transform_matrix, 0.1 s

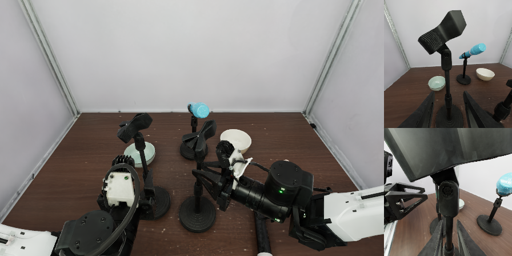R 216 -14 207, 53 84 -2, 85 -53 1, 25. L 199 125 215, 100 -6 -1, -6 -100 -3, 52. Camera -86 8 581, 77 -1 -63, -1 -100 0
right matrix: 0.004 0.845 0.534 0.216 0.023 -0.534 0.845 -0.014 1.000 0.009 -0.022 0.207; gripper: 0.025
left matrix: 0.006 -0.062 0.998 0.199 -0.032 -0.998 -0.062 0.125 0.999 -0.032 -0.008 0.215; gripper: 0.052

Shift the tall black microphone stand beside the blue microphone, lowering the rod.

right matrix: 0.005 0.845 0.535 0.217 0.024 -0.535 0.845 -0.014 1.000 0.009 -0.023 0.208; gripper: 0.000
left matrix: 0.006 -0.062 0.998 0.199 -0.035 -0.997 -0.062 0.125 0.999 -0.034 -0.008 0.215
